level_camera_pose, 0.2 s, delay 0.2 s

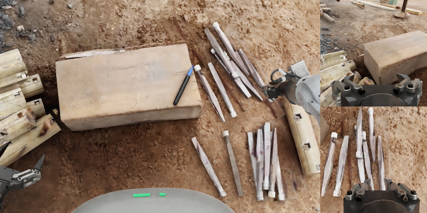R 331 1176 405, -18 90 38, 90 0 44, 31. L -343 1010 175, 23 57 79, 96 0 -28, 97. Camera 1258, 0 96 28, 100 0 0
R583794351482590538590500544031 L414753294523557579596500472097

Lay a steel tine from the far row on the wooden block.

R585795354481590538589499545032
